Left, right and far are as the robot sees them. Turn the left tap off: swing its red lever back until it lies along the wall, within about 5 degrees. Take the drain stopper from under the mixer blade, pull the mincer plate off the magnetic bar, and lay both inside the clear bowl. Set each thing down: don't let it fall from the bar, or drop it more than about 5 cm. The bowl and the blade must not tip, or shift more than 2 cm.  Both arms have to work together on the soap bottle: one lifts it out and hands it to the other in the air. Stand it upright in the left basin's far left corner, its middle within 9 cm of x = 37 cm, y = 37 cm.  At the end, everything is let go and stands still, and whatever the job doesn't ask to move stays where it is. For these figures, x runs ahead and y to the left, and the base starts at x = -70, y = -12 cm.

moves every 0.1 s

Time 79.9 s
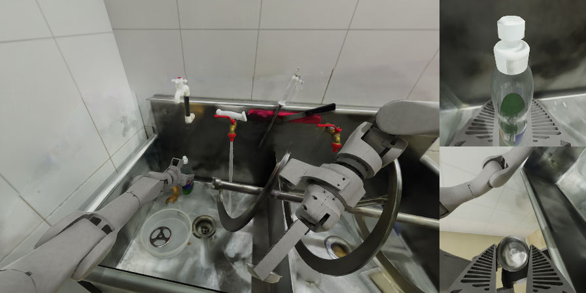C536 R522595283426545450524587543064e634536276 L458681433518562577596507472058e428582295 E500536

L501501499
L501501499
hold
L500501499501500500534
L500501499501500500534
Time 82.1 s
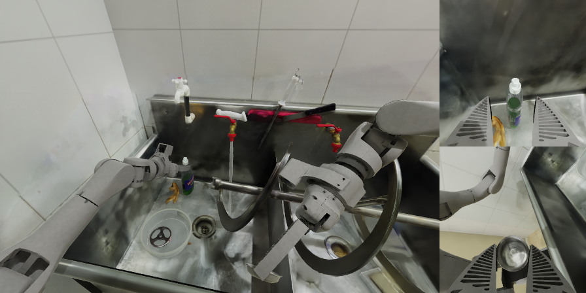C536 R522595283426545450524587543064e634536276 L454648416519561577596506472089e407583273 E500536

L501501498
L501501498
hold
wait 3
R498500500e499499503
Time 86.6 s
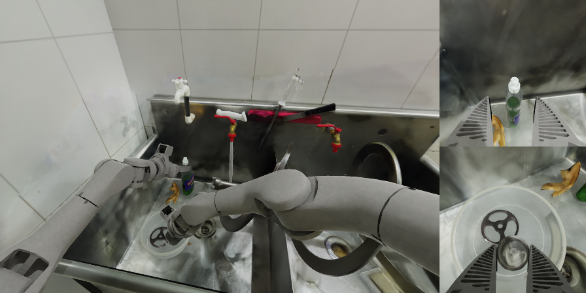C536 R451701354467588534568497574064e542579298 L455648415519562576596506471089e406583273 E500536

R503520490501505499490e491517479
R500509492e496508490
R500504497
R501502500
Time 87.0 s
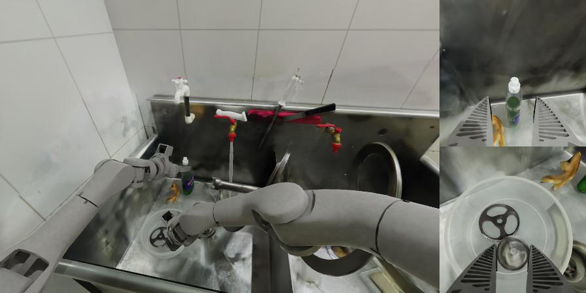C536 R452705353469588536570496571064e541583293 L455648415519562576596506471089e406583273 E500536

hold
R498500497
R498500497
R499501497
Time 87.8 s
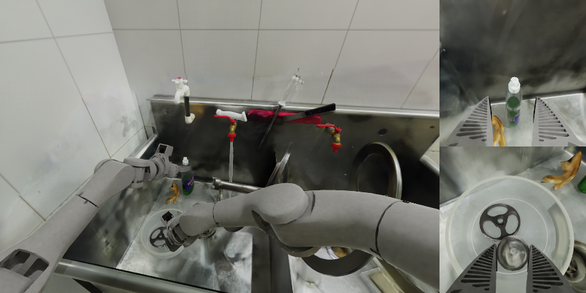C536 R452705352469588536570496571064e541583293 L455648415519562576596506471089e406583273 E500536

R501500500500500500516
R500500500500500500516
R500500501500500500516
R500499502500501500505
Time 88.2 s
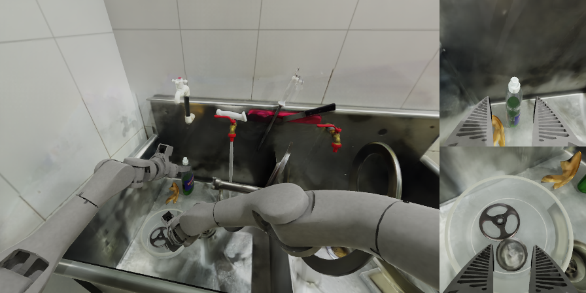C536 R452705352469588536570496571077e541583293 L455648415519562576596506471089e406583273 E500536

hold
hold
hold
R501489500
R501478500
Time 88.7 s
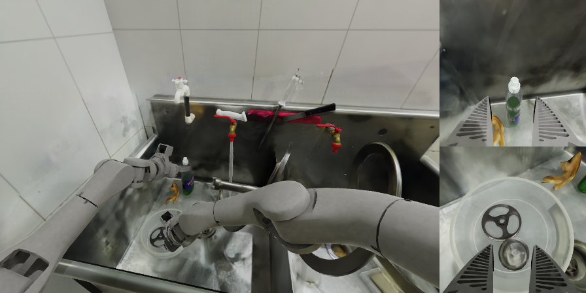C536 R451703351469588535570497571078e542582295 L455649415519562576596506471089e406583273 E500536

R501471504
R502470505501500499500
R501470504
R501470504
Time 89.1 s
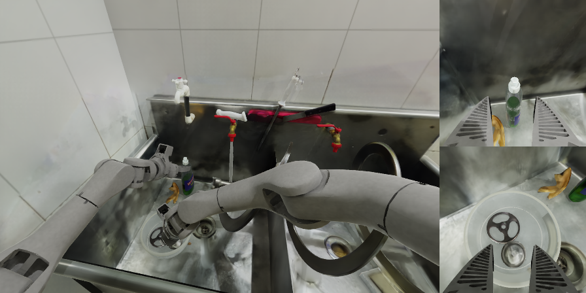C536 R451692351469588536570496571078e547576302 L455649415519562576596506471089e406583273 E500536

R501470504
R502470504e508490510
R501481504e505496504
R504495504
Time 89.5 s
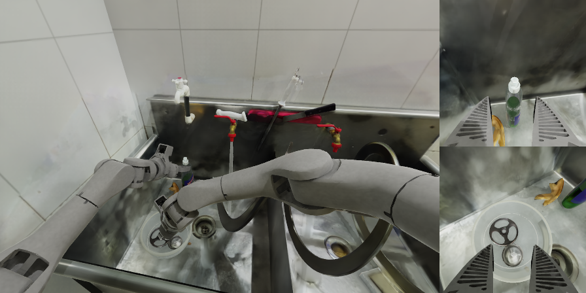C536 R451683352469588536570496571078e550573305 L455648415519562576596506471089e406583273 E500536

R502499502
hold
hold
hold
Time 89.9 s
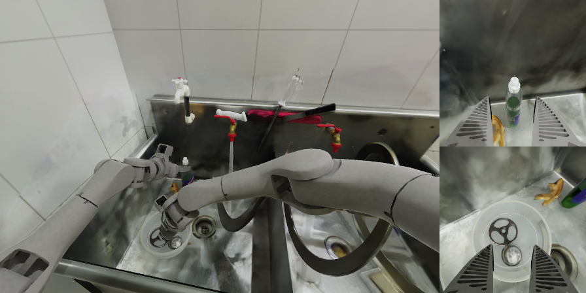C536 R451683352469588536570496571078e550573306 L455649415519562576596506471089e406583273 E500536

hold
hold
hold
hold
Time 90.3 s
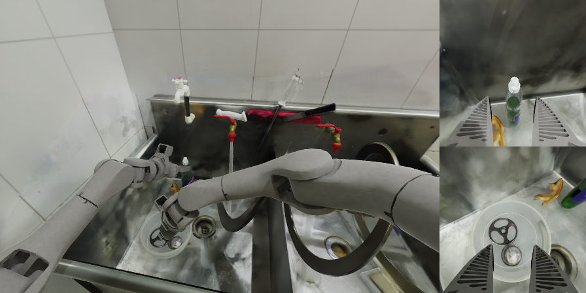C536 R451683352469588536570496571078e550573306 L455649415519562576596506471089e406583273 E500536

hold
hold
hold
hold
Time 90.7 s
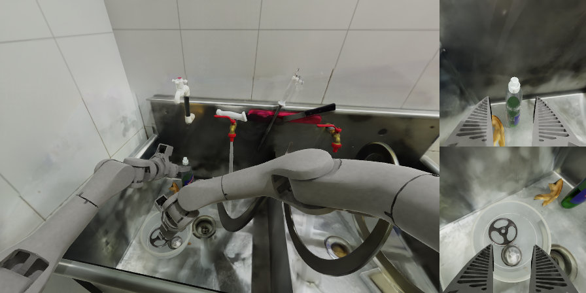C536 R451683352469588536570496571078e550573306 L455649415519562576596506471089e406583273 E500536

done
